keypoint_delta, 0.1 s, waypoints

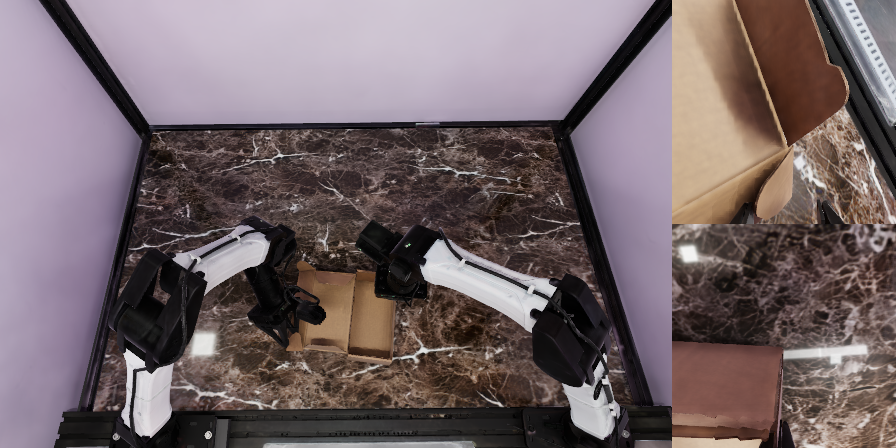R 125 867 235, 0 100 -1, 99 -1 -12, 2. L -103 863 143, 31 67 -67, -46 -51 -72, 32. Camera 908, -1 91 42, 100 1 0

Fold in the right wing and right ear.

R501500499503500500494500501 L500489489503506505508506515
